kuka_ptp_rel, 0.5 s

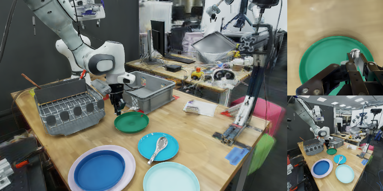R joints 29 35 -12 -116 18 147 3, 553 176 88, -6 4 -100, 0 100 4, 16. Camera 238 -531 540, 50 75 -43, 81 -58 -5

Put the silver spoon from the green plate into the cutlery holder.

PTP_REL {A1 -2.22, A2 -7.84, A3 1.23, A4 5.61, A5 5.87, A6 -20.12, A7 7.27}
GRIP(0.2)
